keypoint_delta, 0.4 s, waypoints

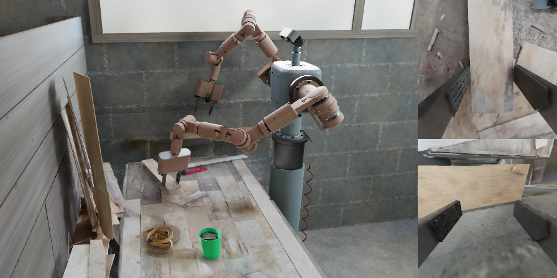R -36 621 2185, -29 96 -4, -95 -29 -11, 82. L -185 823 1647, -17 94 31, 88 1 47, 65. Camera 870, 0 34 94, 100 0 0

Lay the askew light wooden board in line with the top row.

R500500500500500500500500500 L495501499493499494510500507
